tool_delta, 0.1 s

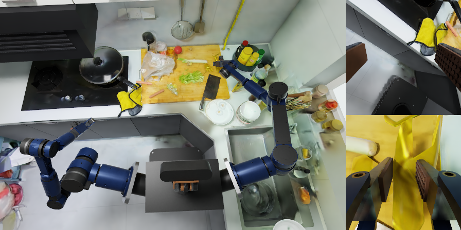R 348 1192 868, -9 79 61, 99 0 14, 26. L -458 960 295, -3 83 55, 78 -33 53, 75. Camera 1274, 0 94 34, 100 -1 0

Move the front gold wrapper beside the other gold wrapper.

R493497509499499502494 L500500500500500500500
